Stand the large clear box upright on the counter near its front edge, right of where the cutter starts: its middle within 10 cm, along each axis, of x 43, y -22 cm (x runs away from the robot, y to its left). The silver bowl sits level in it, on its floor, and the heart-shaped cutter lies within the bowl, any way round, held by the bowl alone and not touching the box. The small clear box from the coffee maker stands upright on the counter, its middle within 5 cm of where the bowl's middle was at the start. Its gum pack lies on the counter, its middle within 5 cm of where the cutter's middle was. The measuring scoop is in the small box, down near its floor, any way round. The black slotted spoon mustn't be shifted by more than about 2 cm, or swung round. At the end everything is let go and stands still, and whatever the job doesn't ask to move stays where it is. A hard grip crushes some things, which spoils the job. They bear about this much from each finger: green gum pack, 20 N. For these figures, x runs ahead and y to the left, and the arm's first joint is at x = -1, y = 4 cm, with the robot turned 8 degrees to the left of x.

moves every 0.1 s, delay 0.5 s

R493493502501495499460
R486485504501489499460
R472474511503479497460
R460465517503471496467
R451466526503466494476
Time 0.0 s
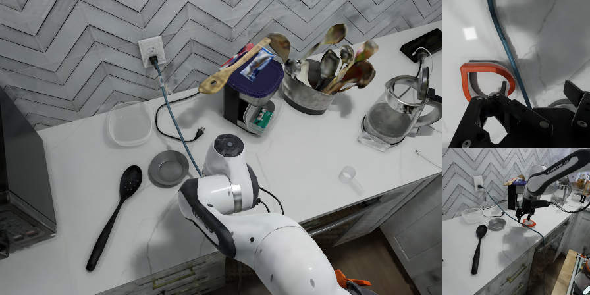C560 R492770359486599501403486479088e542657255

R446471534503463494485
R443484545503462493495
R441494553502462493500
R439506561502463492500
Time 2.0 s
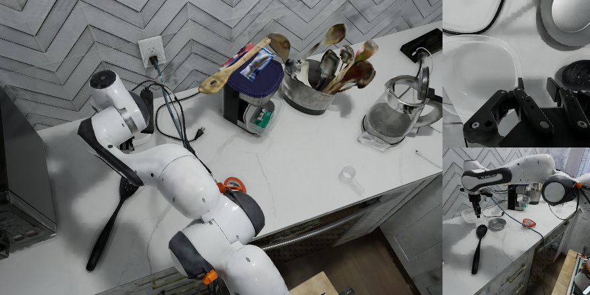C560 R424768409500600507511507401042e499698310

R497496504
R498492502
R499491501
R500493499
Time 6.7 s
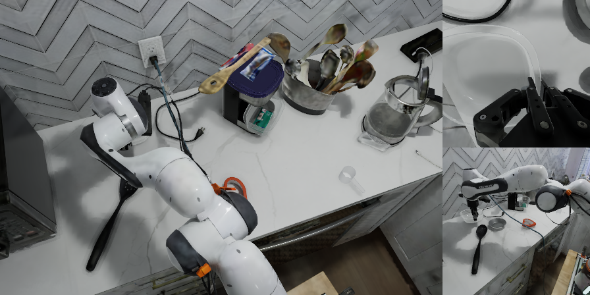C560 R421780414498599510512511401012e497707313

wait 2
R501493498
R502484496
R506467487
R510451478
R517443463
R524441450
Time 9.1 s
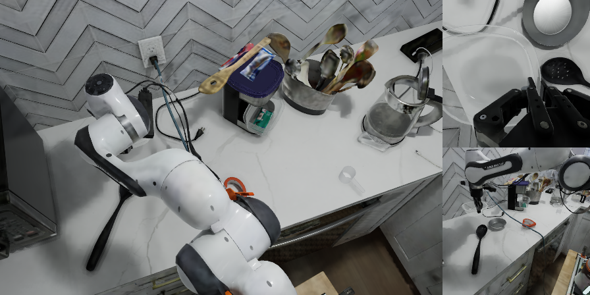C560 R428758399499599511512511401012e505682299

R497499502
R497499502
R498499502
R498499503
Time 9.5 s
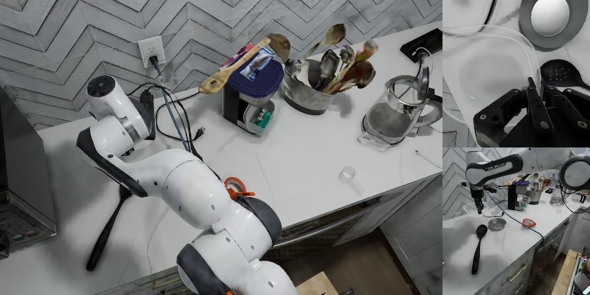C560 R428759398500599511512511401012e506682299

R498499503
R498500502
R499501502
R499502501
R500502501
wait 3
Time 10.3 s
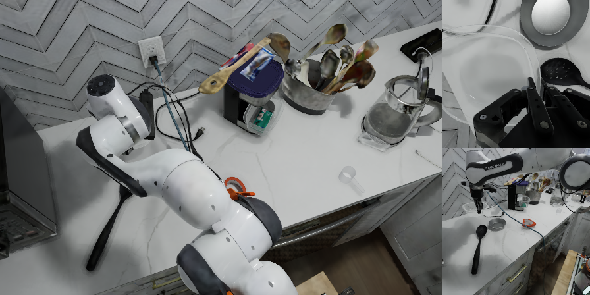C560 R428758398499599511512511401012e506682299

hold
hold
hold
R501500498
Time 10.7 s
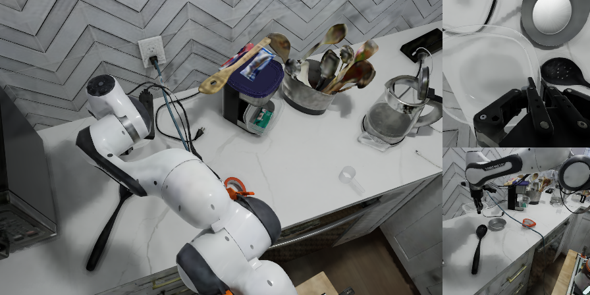C560 R427759399499599511512511401012e506682299

R511492488
R520484478499501500490
R529476469
R537471460500502500490
R548465449500502500490
R556462440500503500490
R565460432500504500490
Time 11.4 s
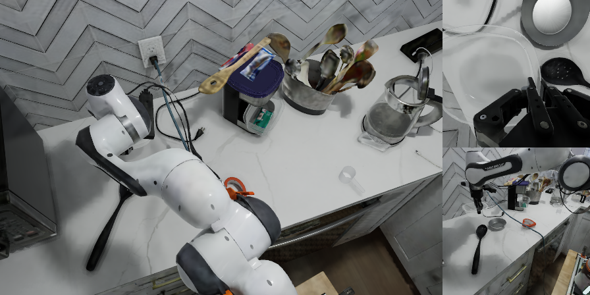C560 R428759398499599511512511401012e506681299

R571460428500505500490
R575462426500505500490
R578465426501506500490
R580469428501506500490
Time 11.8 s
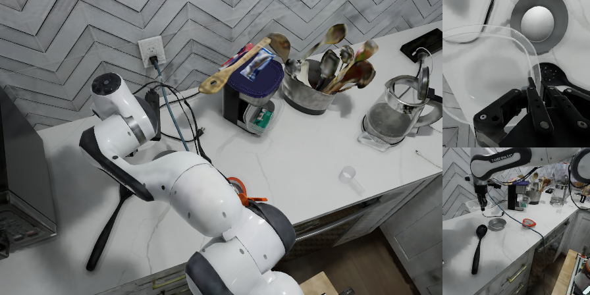C560 R435750391499599510510510401012e512674291

R581473429501506500490
R584479434501507501490
R586484438501507501490
R590495447501507501490
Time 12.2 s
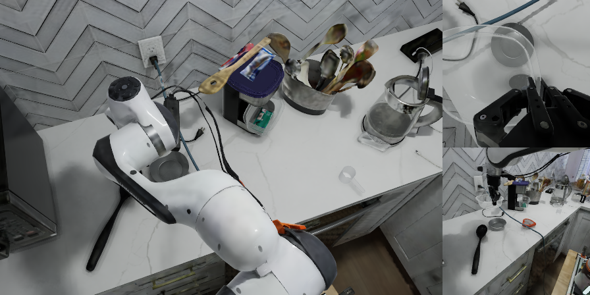C560 R452736376499600510507510401012e525662274

R593505455502507501490
R592524473502508501490
R591539488502508500490
R586551501502507499490
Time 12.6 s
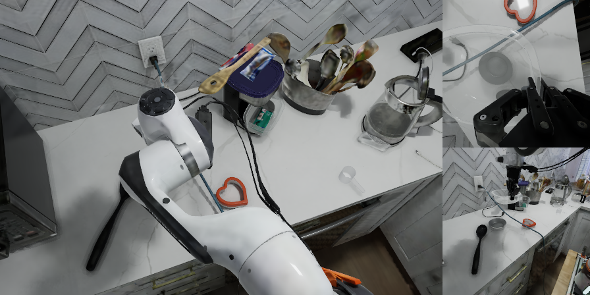C560 R473725359501600509500509400012e540658253

R581556511504507499490
R577557516504507499490
R576554516504507500490
R577551516504507500490
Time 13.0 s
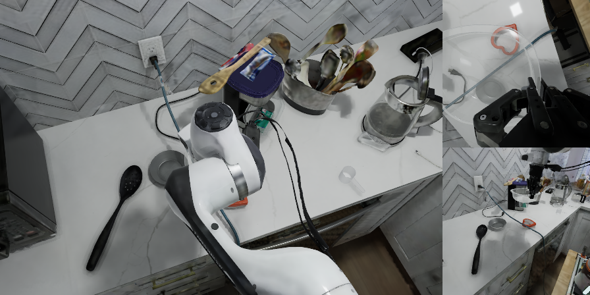C560 R499724349500600508491508401012e551659236

R578549517504507499490
R578547518503507499490
R578545518503506499490
R559553514502504499490
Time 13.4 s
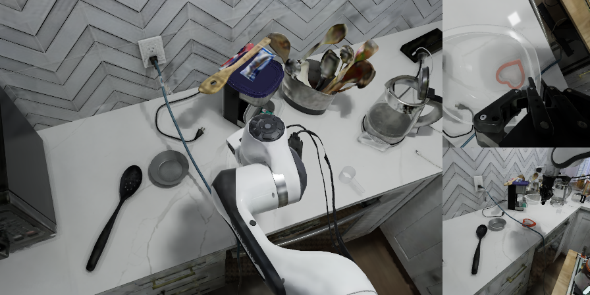C560 R525738353502600508481508402012e554661232

R540562510502502498490
R519565505
R506564501502499498490
R500551499502498498490
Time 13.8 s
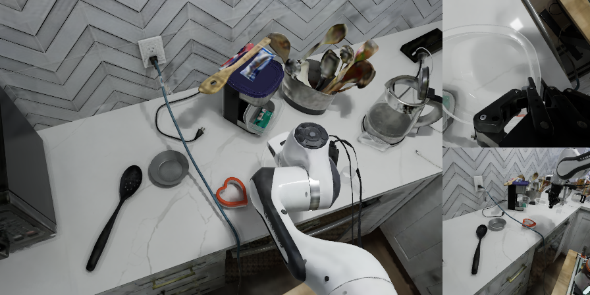C560 R549751358501600509471509405012e554660235

R498540499502498499490
R497524499503497500490
R496513499503497501490
R495506498503498501490
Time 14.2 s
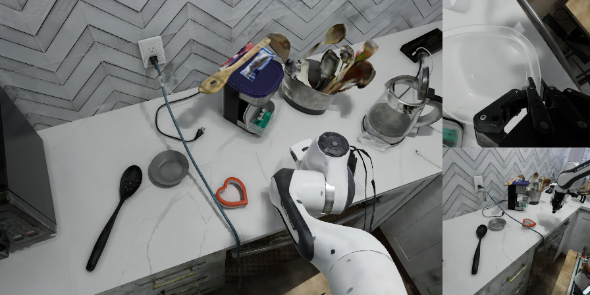C560 R563767362502600509467509406012e553658244

R494504498503498501490
R494504498503498501490
R494504498503498501490
R495503497502498501490
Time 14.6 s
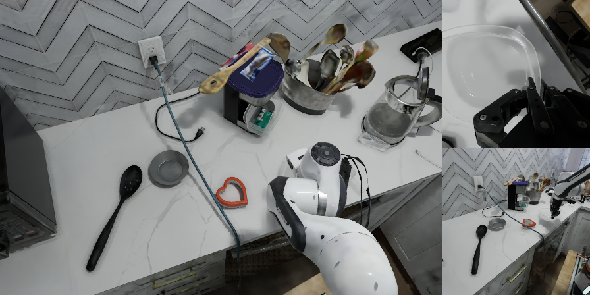C560 R564778362504600508467509406012e551658252

R496502496
R497501495
R497500496
R498500497
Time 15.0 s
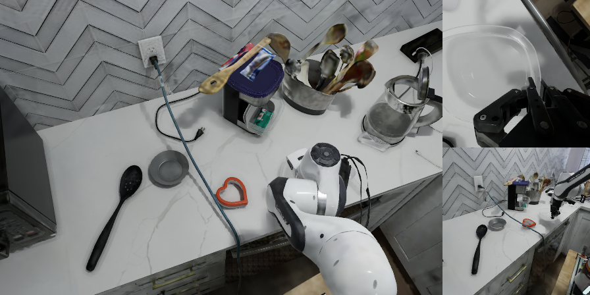C560 R564778362504600509467510406012e551658252

R500500498
hold
hold
hold
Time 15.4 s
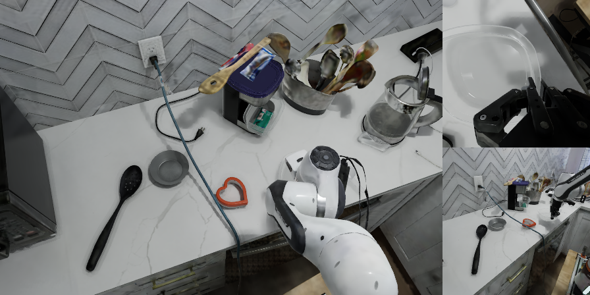C560 R563779362503599511468511406012e551658252

hold
R502500500500500500523
R501500500500500500523
R501500500500501500522
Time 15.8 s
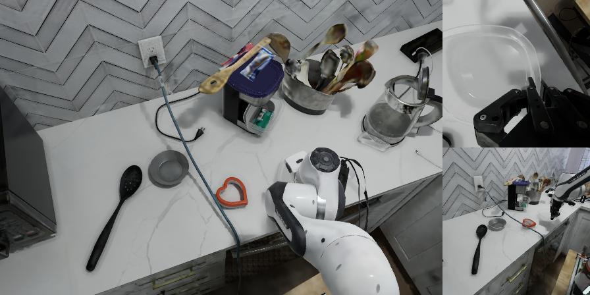C560 R562779362503599511469511406012e552658251

R500499501500500500513
R500499501500500500505
hold
hold
hold
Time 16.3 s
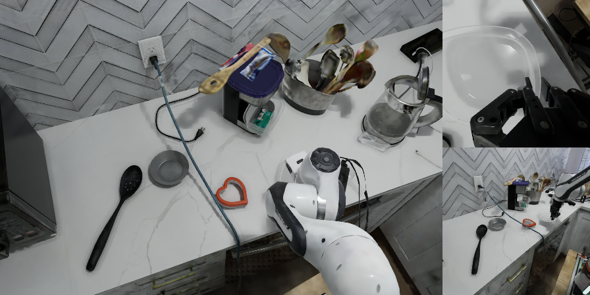C560 R562779361503599511469511406025e552658251

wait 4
R500488501
R500477500
R495455499
R489437498501501499500
R463444500504502498489
R440460501507504496489
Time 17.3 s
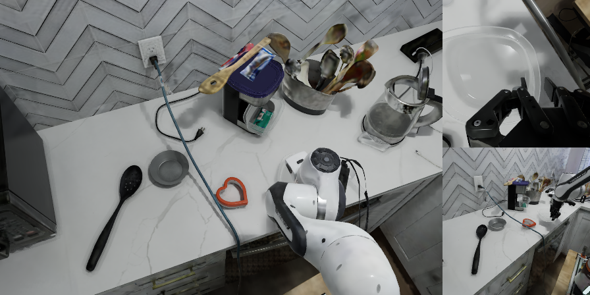C560 R562779361503599511469511406035e552658250

R421483500509504495491
R412501499509505495500
R410511501510505495500
R412515504511505495500
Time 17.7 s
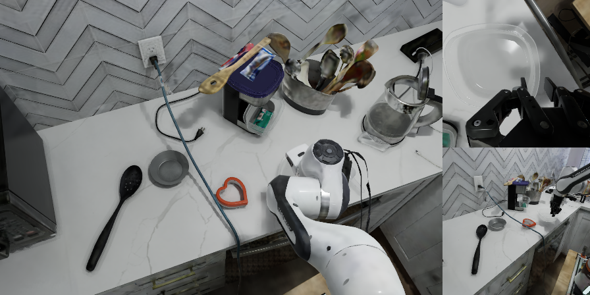C560 R560768363503599512470512405033e553658245

R414515506511505496500
R413516509511505496500
R412517511511505496500
R411518513511505496500
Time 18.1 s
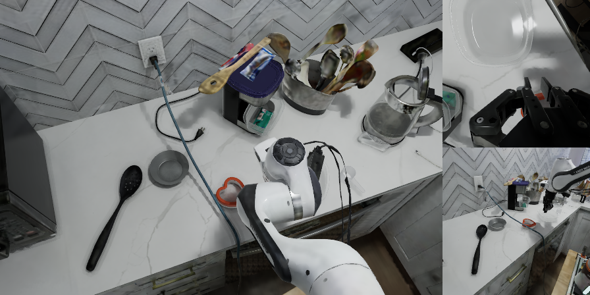C560 R537759364507598521469522407023e551659238

R409517515511505497500
R407517517510505497500
R407517518510505497500
R408518519509505497500
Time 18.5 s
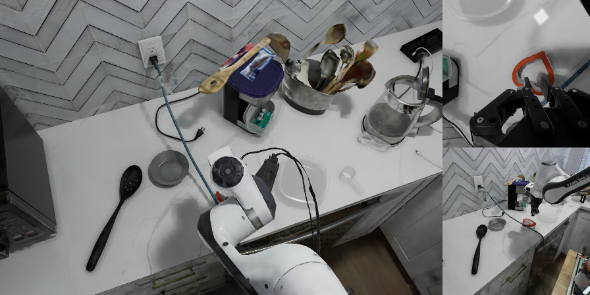C560 R510761364513594533468535412023e545658241

R416519518507506497500
R421518517506506498500
R431518515505506498500
R438517513504505498500
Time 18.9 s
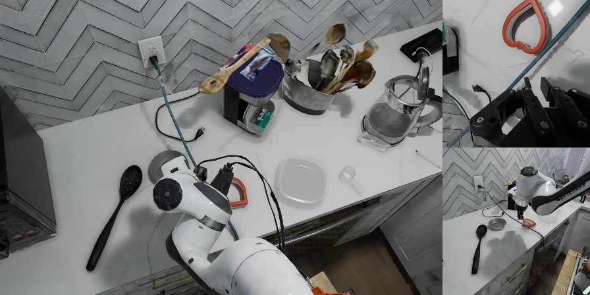C560 R483763365518588545469548418023e537658250

R458516509502504499500
R474514507500504500500
R488512505499503500500
R494509503
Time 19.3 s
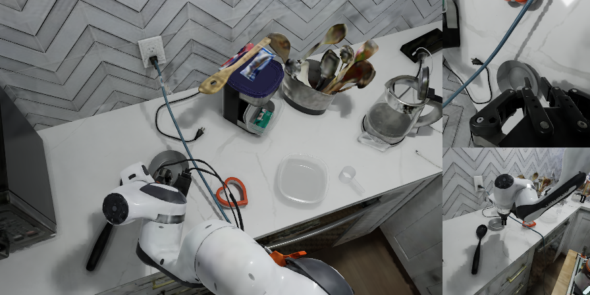C560 R459765368522582553469558424023e527659263

R496508500
R497509499
R497509499
R497507499
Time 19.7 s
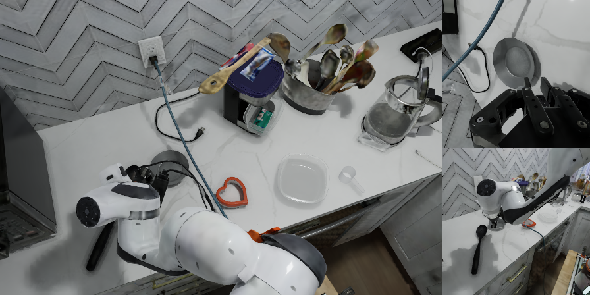C560 R447767370524580555468560427023e521662273

R498504500
hold
hold
R502498501
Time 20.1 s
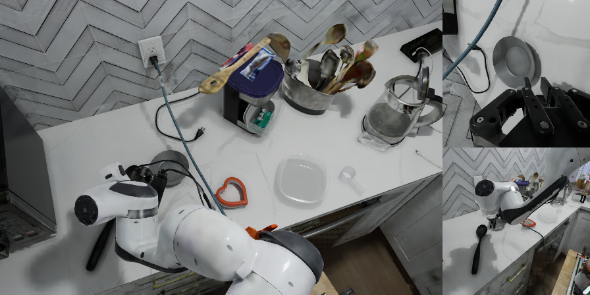C560 R447767371525580555468560427023e520663275

R502499500
hold
hold
hold
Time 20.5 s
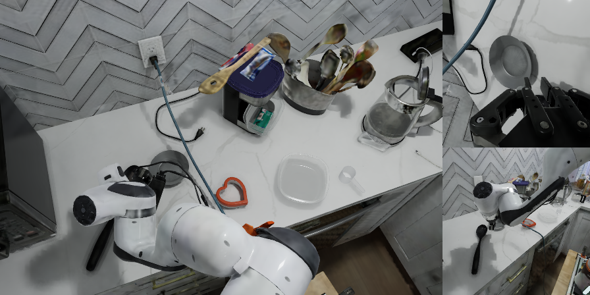C560 R446769371525580554467560427023e520664276

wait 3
R503506502
R505512505
R509524511
R511535516
R509539518
R507539518
R503532515499500503500
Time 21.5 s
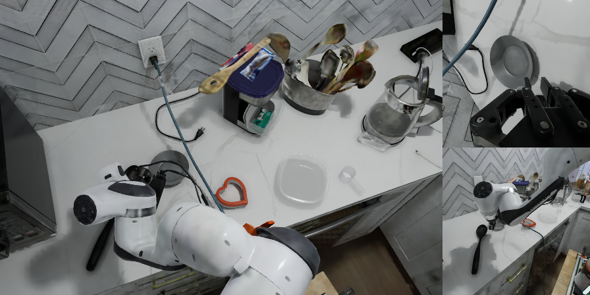C560 R446769371526580554467560427023e520664277

R500525513499500503500
R497515509500500503500
R494509507500499503500
R493505505500499503500
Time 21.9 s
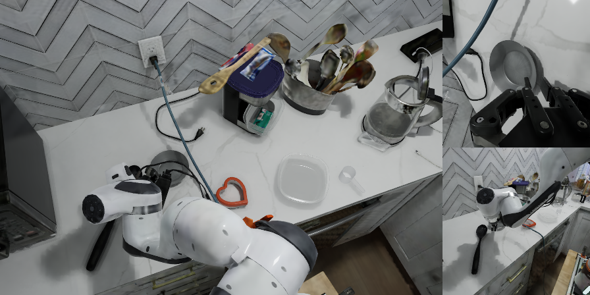C560 R450776375528579555468561428023e519665280

R493504504500499503500
R493504504500499503500
R493504504500499503500
R495504503
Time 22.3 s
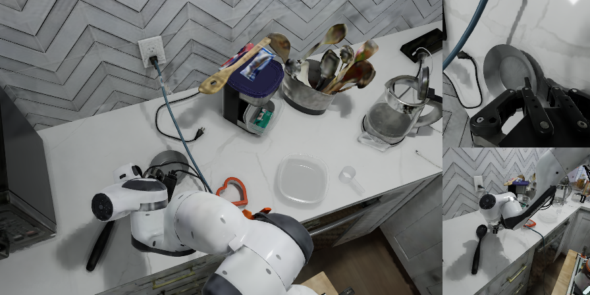C560 R453783378528579554468561428023e518667285

R496504502
R497503501
R498501500
hold
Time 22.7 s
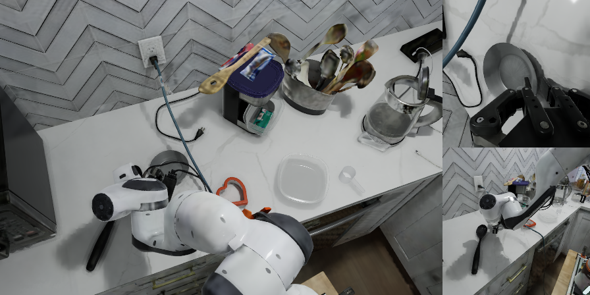C560 R452783378527579555468561428023e518668285

hold
hold
hold
hold
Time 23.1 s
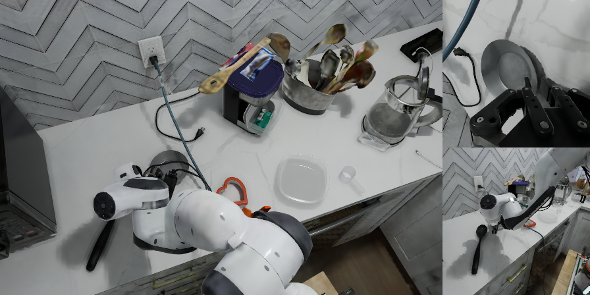C560 R451784379525580555467560427023e518668286

R501499499500500500477
R501499499500500500477
R501499499500500500480
R501499499500500500490
hold
